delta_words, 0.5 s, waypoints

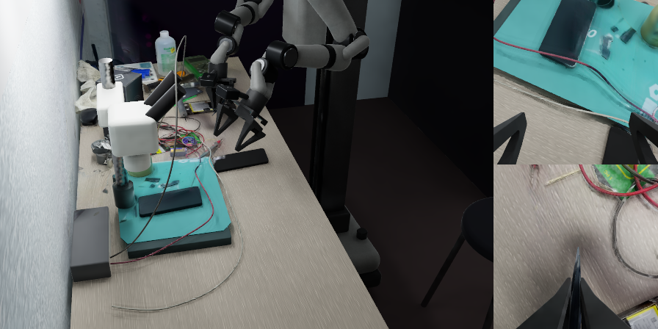R -92 779 1553, -6 95 -32, -97 2 24, 8. L -46 699 1222, -57 71 -42, -60 0 80, 89. Base. Camera 830, 0 53 85, 100 0 0

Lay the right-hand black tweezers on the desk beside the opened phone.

R right 20 down 15 near 22 ccw 3 close 8 L right 0 tipaway 0 B500500500
